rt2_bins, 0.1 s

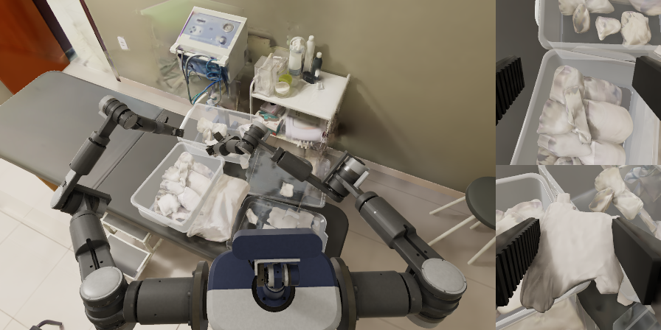R 649 183 283, 61 39 -69, 61 -79 8, 52. L 662 344 352, 55 -15 -82, -28 -96 -1, 73. Camera -134 47 1276, 56 0 -83, -3 -100 -2

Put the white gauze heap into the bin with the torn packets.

0 118 143 111 132 129 144 91 128 128 128 128 128 128 0
